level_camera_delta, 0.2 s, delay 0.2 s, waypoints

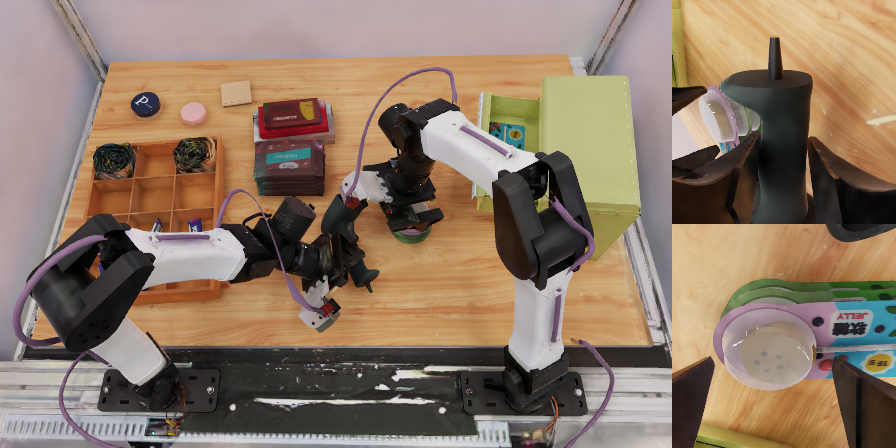R 111 871 511, -19 98 -6, -35 -1 94, 87. L 0 878 407, 76 64 -2, -63 74 -21, 35. Camera 936, -3 88 48, 100 3 0

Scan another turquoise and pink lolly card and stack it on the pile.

R520440500500511499501 L500500501500500501465
